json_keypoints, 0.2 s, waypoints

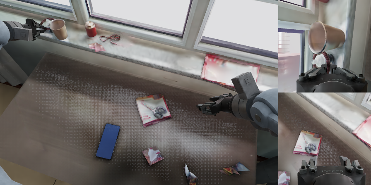R 504 -130 258, 37 37 -85, 71 -70 0, 59. L 696 676 216, 77 6 -64, -64 -5 -77, 10. Camera 123 1 916, 46 15 -87, 31 -95 0
{"right": {"points": [459.6, -174.7, 360.2, 475.9, -102.4, 258.0, 531.8, -157.6, 258.0]}, "left": {"points": [603.6, 668.5, 292.4, 686.2, 675.3, 204.3, 705.3, 676.8, 227.4]}}

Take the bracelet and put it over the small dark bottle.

{"right": {"points": [459.3, -174.5, 359.9, 475.6, -101.5, 257.9, 532.5, -157.1, 258.2]}, "left": {"points": [601.9, 669.0, 274.7, 687.5, 675.0, 190.2, 700.2, 675.9, 205.6]}}
